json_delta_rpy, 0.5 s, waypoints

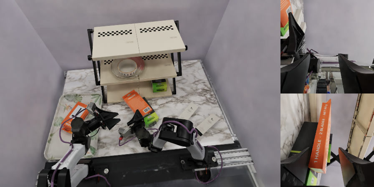R 294 14 77, 94 33 -12, 11 3 99, 57. L 229 125 210, 51 -86 -1, 8 4 100, 59. Camera -140 20 962, 55 -4 -83, -10 -99 -2

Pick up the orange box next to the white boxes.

{"right": {"position": {"x": 0.0, "y": -0.4, "z": -11.9}, "rotation": {"roll": -1.6, "pitch": 0.6, "yaw": 0.4}, "grip": 0.33}, "left": {"position": {"x": -0.1, "y": 0.0, "z": 0.0}, "grip": 0.72}}
